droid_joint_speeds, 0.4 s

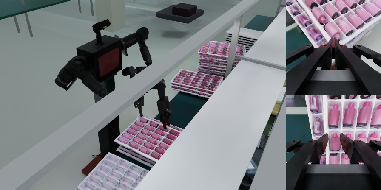R joints -31 90 82 -63 16 102 36, 577 -71 233, 20 0 -98, 0 -100 0, 35. L joints 46 100 -25 -102 -1 93 -65, 341 -45 208, 50 -37 -78, -59 -81 0, 0. Camera 1195 -1307 1435, -46 69 -56, 83 55 0

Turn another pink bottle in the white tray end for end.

[-0.10, -0.03, -0.05, -0.10, 0.00, -0.08, -0.03, 0.73, 0.00, 0.00, 0.00, 0.00, 0.00, 0.00, 0.00, 1.00]
